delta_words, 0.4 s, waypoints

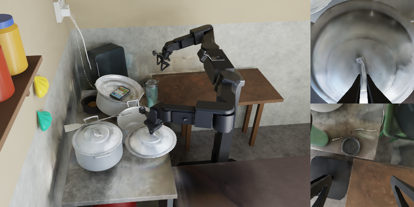R 37 1058 2050, -40 91 -12, -27 0 96, 100. L -17 996 1195, -18 97 17, 67 -1 75, 10. Camera 1268, 0 56 83, 100 0 0

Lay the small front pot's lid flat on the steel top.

R right 1 away 1 tipaway 0 open 1 L down 50 near 30 tipaway 0 close 10
